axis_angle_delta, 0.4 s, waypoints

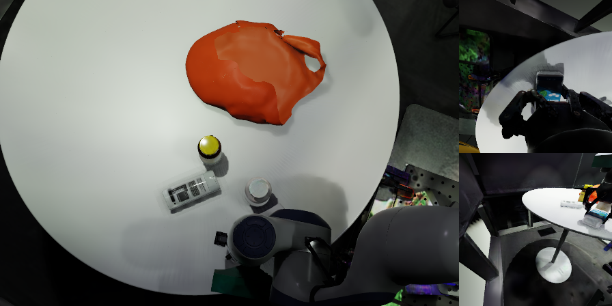R 442 140 24, 0 0 -100, 99 15 0, 60. Camera 451 212 1494, 7 -17 -98, -94 -35 0

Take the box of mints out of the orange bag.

position: 0.0 0.0 0.0; rotation: -0.53 0.82 0.21 0.3; gripper: 7.8
